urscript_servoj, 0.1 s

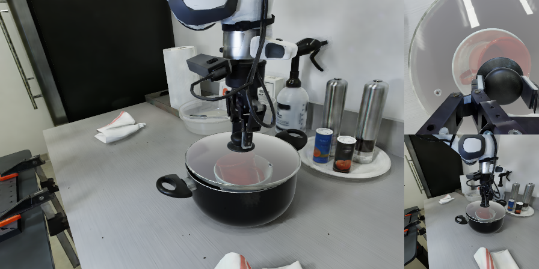R joints -14 41 -20 -91 13 125 -18, 584 -343 152, -8 2 -100, 34 94 -1, 46. Camera 257 -673 390, 51 74 -43, 79 -60 -10
servoj([-0.2442, 0.7100, -0.3445, -1.5835, 0.2200, 2.1853, -0.3082])
rq_move(122)

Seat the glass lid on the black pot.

servoj([-0.2493, 0.6604, -0.3262, -1.6985, 0.2466, 2.3233, -0.3371])
rq_move(240)
